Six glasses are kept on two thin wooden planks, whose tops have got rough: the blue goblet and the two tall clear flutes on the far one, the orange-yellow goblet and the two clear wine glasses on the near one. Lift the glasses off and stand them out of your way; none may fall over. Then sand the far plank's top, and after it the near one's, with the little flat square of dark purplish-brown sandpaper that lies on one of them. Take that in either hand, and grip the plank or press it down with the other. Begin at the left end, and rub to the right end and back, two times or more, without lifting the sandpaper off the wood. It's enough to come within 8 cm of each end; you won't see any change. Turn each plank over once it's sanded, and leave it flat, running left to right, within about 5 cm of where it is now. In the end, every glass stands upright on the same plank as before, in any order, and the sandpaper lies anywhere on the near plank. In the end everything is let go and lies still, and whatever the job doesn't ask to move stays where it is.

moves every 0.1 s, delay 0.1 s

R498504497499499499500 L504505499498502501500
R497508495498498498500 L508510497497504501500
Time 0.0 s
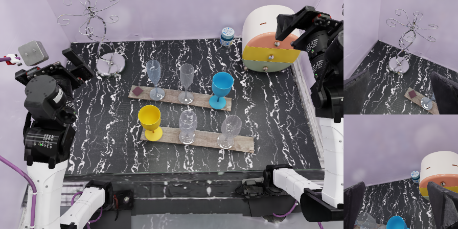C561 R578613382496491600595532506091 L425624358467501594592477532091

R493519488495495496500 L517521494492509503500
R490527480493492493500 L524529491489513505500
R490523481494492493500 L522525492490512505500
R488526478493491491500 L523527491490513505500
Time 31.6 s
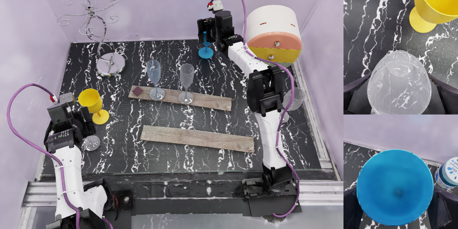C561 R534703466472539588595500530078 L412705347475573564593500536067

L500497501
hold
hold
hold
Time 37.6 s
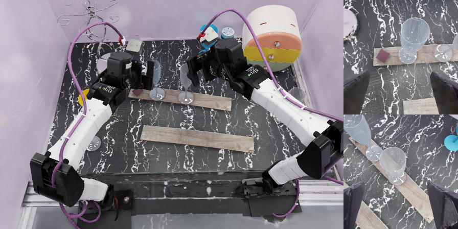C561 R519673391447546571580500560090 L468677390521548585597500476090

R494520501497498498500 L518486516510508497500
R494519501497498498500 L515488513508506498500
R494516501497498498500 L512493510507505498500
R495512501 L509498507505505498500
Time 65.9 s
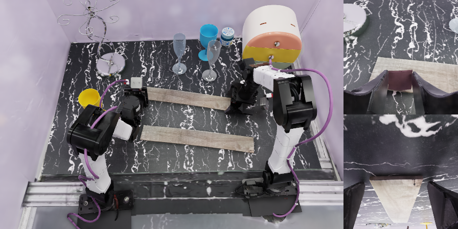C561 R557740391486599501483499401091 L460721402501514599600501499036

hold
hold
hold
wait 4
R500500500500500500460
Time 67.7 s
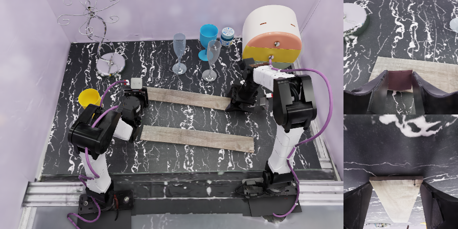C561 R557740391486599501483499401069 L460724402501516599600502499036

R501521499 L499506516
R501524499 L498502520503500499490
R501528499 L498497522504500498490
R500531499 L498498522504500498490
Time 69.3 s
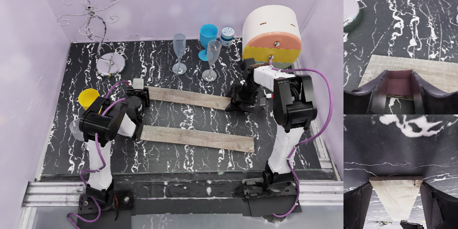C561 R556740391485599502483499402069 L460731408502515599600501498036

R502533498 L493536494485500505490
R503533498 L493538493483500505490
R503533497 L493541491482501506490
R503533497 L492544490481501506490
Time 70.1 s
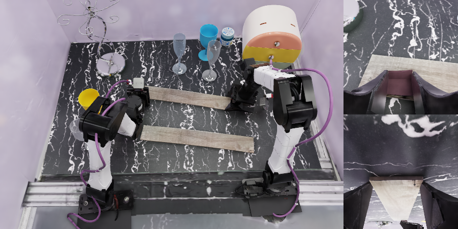C561 R556740391484599502483500402069 L460731408501515599600501498036

R503533497 L492544489481501506490
R503533496 L492544489481501506490
R503533496 L493544489481501506490
R503533496 L492544488481501506490
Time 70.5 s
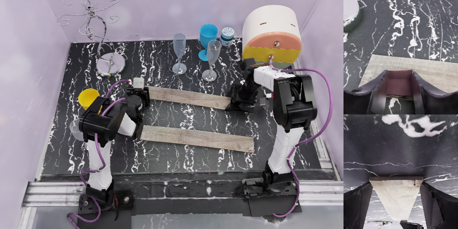C561 R556740391484599502483500402069 L460731408501516599600501498035

R503533496 L492544488482501506490
R503533496 L496540490484501503490
R503533496 L500537492485502501490
R503533496 L507531496488503496490
R503533496 L514524500491504492490
R503533496 L523522500493504492490
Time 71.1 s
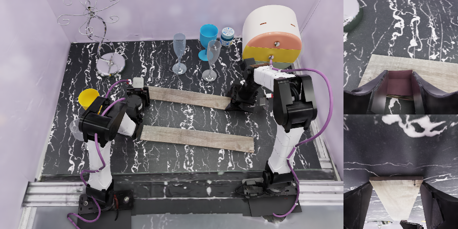C561 R556740391484599502483500402069 L460731408501516599600499499035

R503533496 L529521499493505493490
R503533496 L536522496493505495490
R503533496499499497490 L542522493493506497490
R503533496499499497490 L543522491492505498490
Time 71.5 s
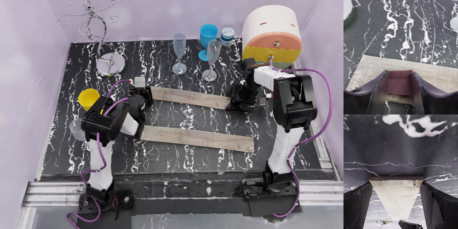C561 R556740391484599503483500402069 L467731409503515599600494498035

R503533496498499497490 L541522491492504499490
R503533496498499497490 L538522491492503500490
R503533496498499497490 L537522491492503501490
R503533496498499497490 L536522491493503501490
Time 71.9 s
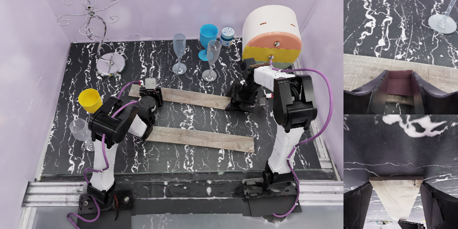C561 R556740392484599503483500402069 L478731407505514599600493496035

R503533496498499497490 L536521491493504501490
R503533496498499497490 L536521492493504501490
R503533496498499497490 L536521491493504502490
R503533496498499497490 L536521491493504502490
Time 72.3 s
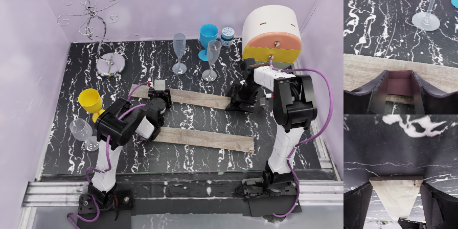C561 R556740392484599503483500402069 L487731406507514599600493494035

R503533496498499497490 L536521491493505502490
R503533496498499497490 L535521492493505502490
R503533496498499497490 L535521492493506502490
R503533496499499497490 L535521492493507502490
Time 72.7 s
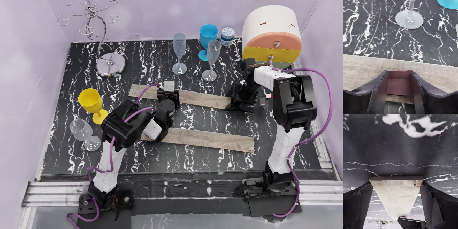C561 R556740392484599503483500402069 L496731404509514599599493492035

R503533496498499497490 L535521491493508502490
R503533496498499497490 L536521491493509503490
R503533496498499497490 L537521490493510503490
R503533496498499497490 L538521490493511503490
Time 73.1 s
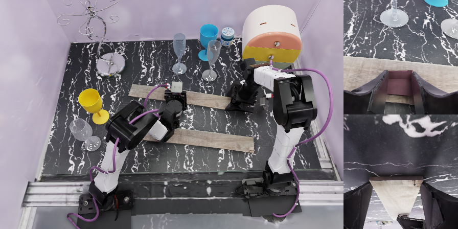C561 R556740392484599503483500402069 L504731403513514598599494488035

R503533496498499497490 L538521490493511503490
R503533496498499497490 L537521490494511502490
R503533496498499497490 L537521490494511502490
R503533496498499497490 L537521489494512502490
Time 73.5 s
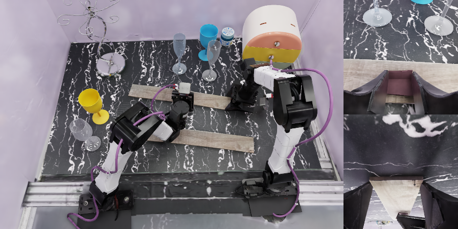C561 R556740392484599503483500402069 L512731402518514597598494483035

R503533496498499497490 L538521489493512502490
R503533496498499497490 L538521488493514503490
R503533496498499497490 L538521488493514503490
R503533496498499497490 L537521488493515503490
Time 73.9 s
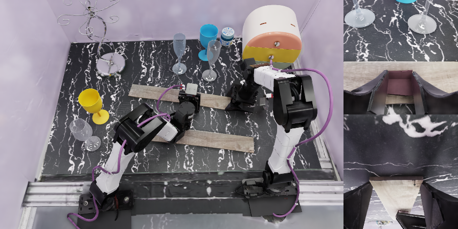C561 R556740392484599503483500402069 L520731400525514596597494476035

R503533496498499497490 L536522488494516503490
R503533496498499497490 L536522487494516503490
R503533496499499497490 L536522487494517503490
R503533496498499497490 L538522486493518503490
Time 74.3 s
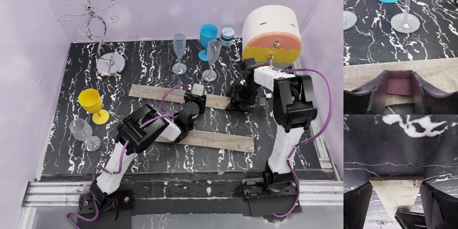C561 R556740392484599503483500402069 L527731399533514593594495468035

R503533496498499497490 L539523485493519503490
R503533496498499497490 L538524484492520503490
R503533496499499497490 L537525484492520503490
R503533496498499497490 L536527483492519503490
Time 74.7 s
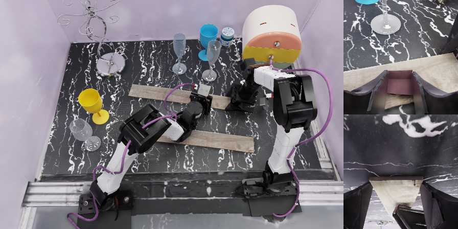C561 R556740392484599503483500402069 L534731398544515589590495457035

R503533496498499497490 L535530482491519504490
R503533496498499497490 L528530483491515504490
R503533496498499497490 L525532483491515505490
R503533496498499497490 L523534483490513505490
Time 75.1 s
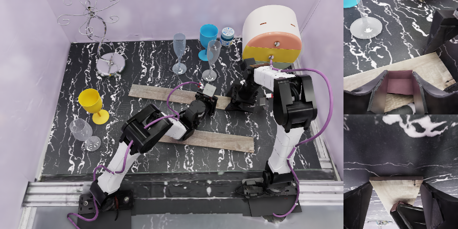C561 R556740392484599503483500402069 L540731397552514584585494448035

R503533496498499497490 L523535483490513506490
R503533496498499497490 L521536483490513506490
R503533496498499497490 L518537482490512506490
R503533496498499497490 L517539482490512507490
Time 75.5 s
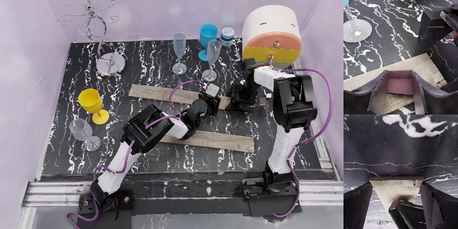C561 R556740392484599503483500402069 L544731396556514581583494444035

R503533496498499497490 L518540482489512507490
R503533496498499497490 L517540482489512507490
R503533496498499497490 L513540482489510507490
R503533496498499497490 L509540483489509507490
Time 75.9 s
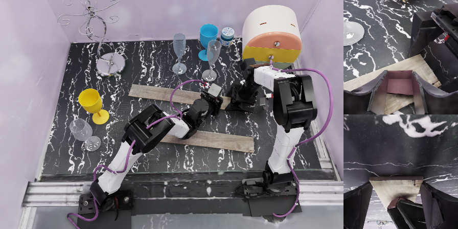C561 R556740392484599503483500402069 L547731396560514579580493441035

R503533496498499497490 L508540483490508507490
R503533496498499497490 L508540483490508507490
R503533496498499497490 L508540483490508507490
R503533496498499497490 L508540483490508507490
R503533496498499497490 L508540483490508508490
R503533496498499497490 L508540483490508508490
R503533496498499497490 L503538486492506509490
R503533496498499497490 L499536488494505511490
R503533496498499497490 L491532492498502513490
R503533496498499497490 L483528496501499516490
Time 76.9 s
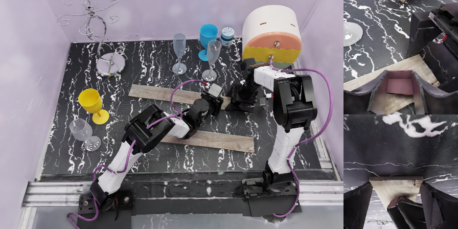C561 R556740392484599503483500402069 L547731396560514579580495440035

R503533496498499497490 L475525500503496517490
R503533496498499497490 L467522503505494517490
R503533496498499497490 L460521506503492515490
R503533496498499497490 L454521508501491514490
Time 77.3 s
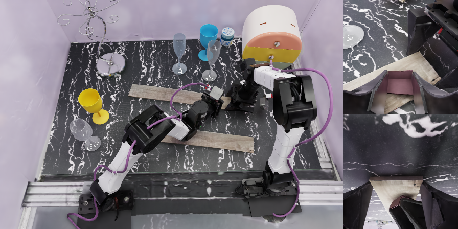C561 R556740392484599503483500402069 L546731395561511579579503439036

R503533496498499497490 L451520509499491513490
R503533496498499497490 L447520512497490512490
R503533496498499497490 L444521515496490512490
R503533496498499497490 L443521516496489511490
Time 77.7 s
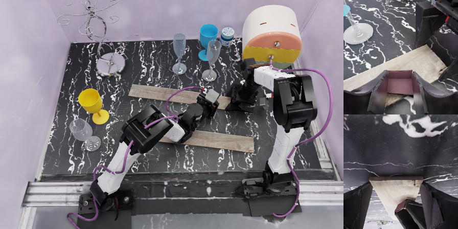C561 R556740392484599503483500402069 L539731394559511580580506440036

R503533496498499497490 L442521516496489510490
R503533496498499497490 L441521516495489510490
R503533496498499497490 L441520516495489510490
R503533496498499497490 L441520516495488510490
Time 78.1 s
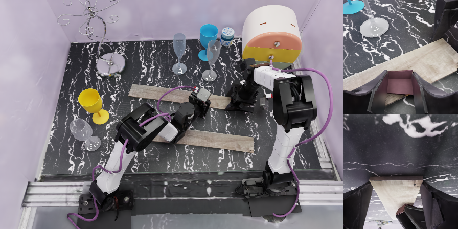C561 R556740392484599503483500402069 L530731396556512582582507443036

R503533496498499497490 L442520515495488510490
R503533496498499497490 L443519514496488509490
R503533496498499497490 L443519514495487509490
R503533496498499497490 L442519514495487509490
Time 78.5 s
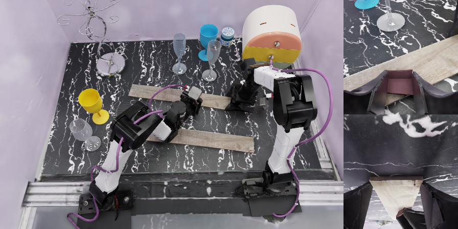C561 R556740392484599503483500402069 L522731398553512584584507446036

R503533496498499497490 L441518514495486509490
R503533496498499497490 L441518513495486509490
R503533496498499497490 L441518513495486509490
R503533496498499497490 L441518512495486509490
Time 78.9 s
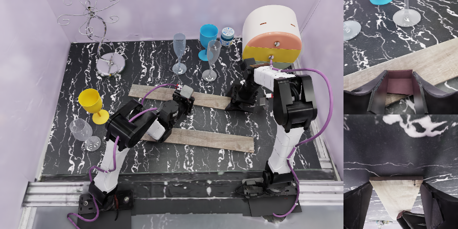C561 R556740392484599503483500402069 L513731399549512586586506450036

R503533496498499497490 L441518512495487509490
R503533496498499497490 L441518512495487509490
R503533496498499497490 L441517511495488509490
R503533496498499497490 L442517510495488509490
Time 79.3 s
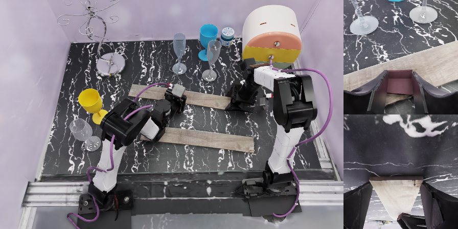C561 R556740392484599503483500402069 L504731401546512588588507454036

R503533496498499497490 L443517510495488508490
R503533495498499497490 L444517509494488508490
R503533495498499497490 L445517509494488507490
R503533496498499497490 L443517508494487507490
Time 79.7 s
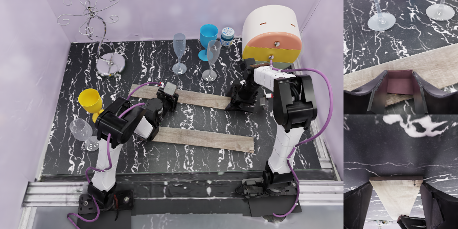C561 R556740392484599503483500402069 L496731403542512590590507457036

R503533495498499497490 L443517508494486507490
R503533496498499497490 L444517508494485507490
R503533495498499497490 L444517507493483507490
R503533495498499497490 L442517507493482507490
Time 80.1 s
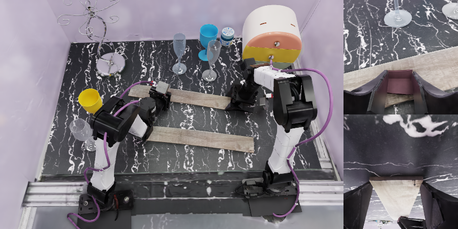C561 R556740392484599503483500402069 L488731405538512592592506462036

R503533495498499497490 L440517506493480507490
R503533495498499497490 L439517506493479507490
R503533495498499497490 L439518506493478508490
R503533495498499497490 L439519505492478508490
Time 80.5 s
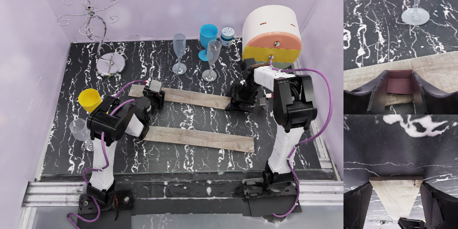C561 R556740392484599503483500402069 L480731407529512595595506470036

R503533495498499497490 L437520505492477508490
R503533495498499497490 L435521504491476508490
R503533495498499497490 L434523503490477509490
R504533495498499497490 L436526501489478510490
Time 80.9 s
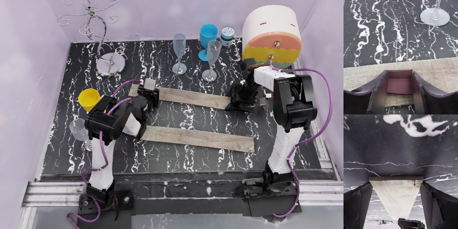C561 R556740392484599503483500402069 L472731409519513597598505480036

R504533495498499497490 L443525499490480510490
R504533495498499497490 L446527497489482510490
R504533495498499496490 L449528496488483510490
R504533495498499496490 L448530495488483510490
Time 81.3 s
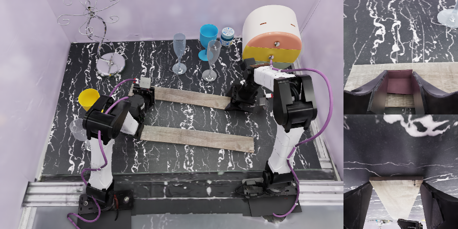C561 R556740392483599503483500402069 L467731410513513598599506486036

R504533495498499497490 L447531495488483510490
R504533495498499497490 L451531494487485509490
R504533495498499496490 L454532493487486509490
R504533495498499496490 L456534492486486509490
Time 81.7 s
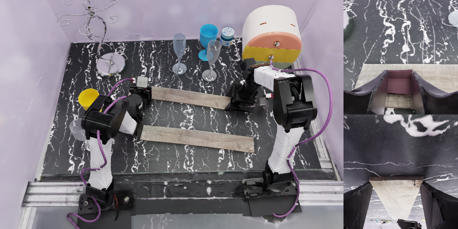C561 R556740392483599503483500402069 L463731411509513599599507490036

R504533495498500496490 L454535492486486510490
R504533495498500496490 L452535492486485510490
R504533495498499496490 L453535492486486510490
R504533495498499496490 L456535491486486509490
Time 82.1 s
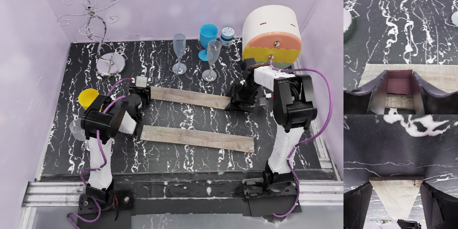C561 R556740392483599503483500402069 L462731412508513599599507492036

R504533495498499496490 L460536490485487509490
R504533495498500496490 L461535490485488509490
R504533495498500496490 L461535490485488509490
R504533495498500496490 L461535490485488509490
R504533495498499496490 L461535490486488509490
R504533495498499496490 L461535490485488509490
R504533495498500496490 L467534490486489506490
R504533495498500496490 L473533490486490504490
R504533495498499496490 L483531490486491499490
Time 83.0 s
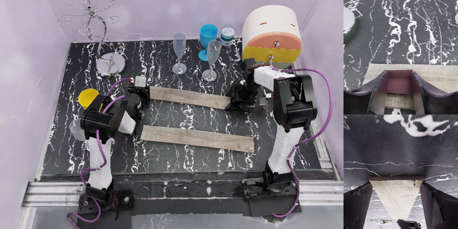C561 R556740392483599503483500402069 L461731412507513599599507492035

R504533495498499496490 L492529491487493495490
R504533495498500496490 L502527491487495492490
R504533495498500496490 L511525491488498490490
R504533495498499496490 L518524490488499492490
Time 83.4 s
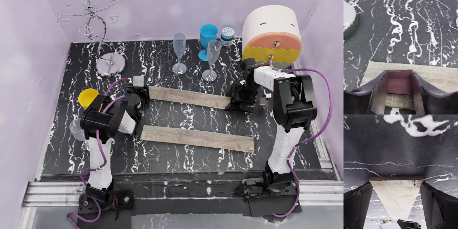C561 R556740392483599503483500402069 L460731412504513599600500496036

R504533495498499496490 L527523489489501493490
R504533495498499496490 L536523487489503496490
R504533495498500496490 L541523486489504498490
R504533495498500496490 L540524486490504499490
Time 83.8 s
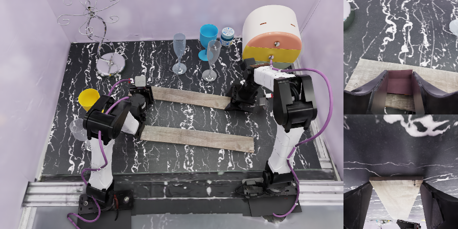C561 R556740392483599503483500402069 L468731411503513599600494498036

R504533495498500496490 L537524486490503500490
R504533495498499496490 L535525486490503501490
R504533495498499496490 L534525487491502502490
R504533495498500496490 L534524487491502502490
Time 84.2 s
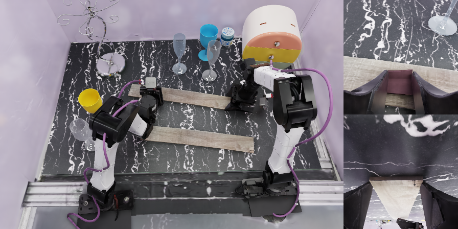C561 R556740392483599503483500402069 L478731409505514599600493496036

R504533495498500496490 L535524487491502502490
R504533495498500496490 L535524487491503503490
R504533495498500496490 L534523488492503503490
R504533495498499496490 L533523488492504503490
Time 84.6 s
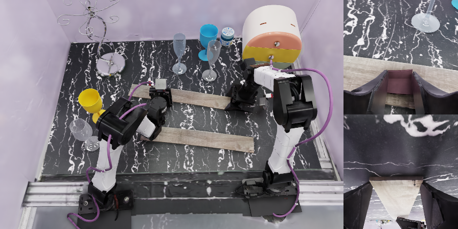C561 R556740392483599503483500402069 L487731407506514599600493495036

R504533495498500496490 L533523488492504503490
R504533495498500496490 L534523488492505503490
R504533495498499496490 L535523487492506503490
R504533495498499496490 L535523487492507504490
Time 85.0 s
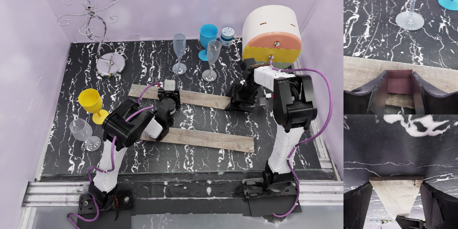C561 R556740392483599503483500402069 L497731405508514599600493493036

R504533495498500496490 L534523487492508504490
R504533495498500496490 L534523487492509504490
R504533495498500496490 L535523487492510504490
R504533495498499496490 L536523487492510503490
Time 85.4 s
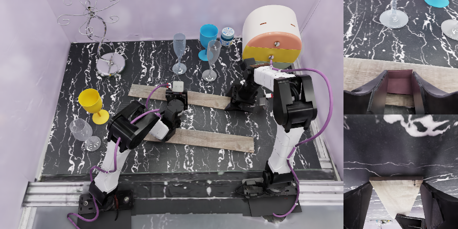C561 R556740392483599503483500402069 L504731404511514598599494490036

R504533495498500496490 L537523487492511504490
R504533495498500496490 L537523487492511503490
R504533495498499496490 L537523486492512503490
R504533495498499496490 L536523486492512503490
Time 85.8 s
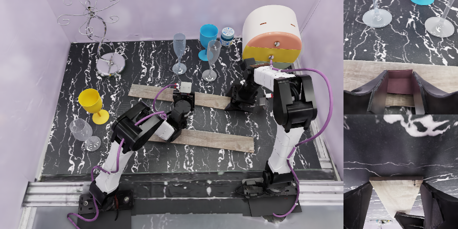C561 R556740392483599503483500402069 L513731403516514598599494484036

R504533495498500496490 L536524486492512504490
R504533495498499496490 L536524485493513504490
R504533495498500496490 L536524485493514504490
R504533495498500496490 L535524484493515504490
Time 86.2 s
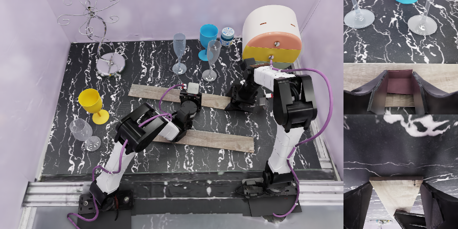C561 R556740392483599503483500402069 L520731402522514597598495479036

R504533495498499496490 L535524485492516504490
R504533495498499496490 L536524484492517504490
R504533495498500496490 L536525483492517504490
R504533495498500496490 L536525483492518504490
